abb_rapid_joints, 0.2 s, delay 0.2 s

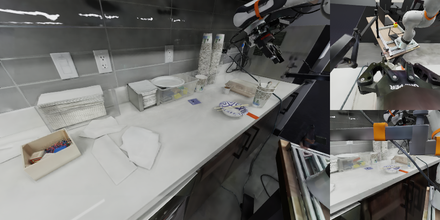R joints -25 26 -28 -77 -12 56 -35, 257 -399 272, -69 34 -63, 42 91 4, 60. Camera 388 502 402, 46 -71 -54, -84 -55 1
MoveAbsJ [-25.5,26.3,-27.9,-76.7,-12.5,56.3,-35.0], vmax, fine, tool0;
g_MoveTo 60.1;

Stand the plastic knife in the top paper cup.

MoveAbsJ [-25.4,25.8,-27.8,-77.2,-12.4,56.7,-34.7], vmax, fine, tool0;
g_MoveTo 59.8;
